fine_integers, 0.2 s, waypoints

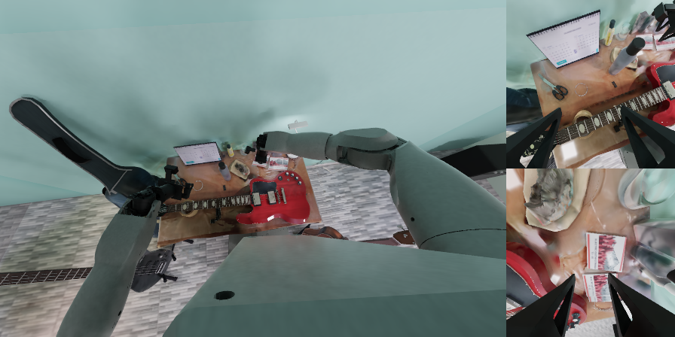R 574 -15 93, 1 2 -100, 97 -25 1, 51. L 366 378 275, 55 -15 -82, -26 -97 0, 90. Base. Head 0 66. Camera 161 64 919, 39 -3 -92, -4 -100 1
57372,-1505,9343,-24776,-19232,-357,5144,36567,37751,27527,28977,-3816,9071,8952,0,0,0,-1,11455

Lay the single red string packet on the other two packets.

57525,-1477,7789,-24823,-19062,-516,5215,36567,37759,27528,28993,-3815,9051,8938,0,0,-4,-1,11457
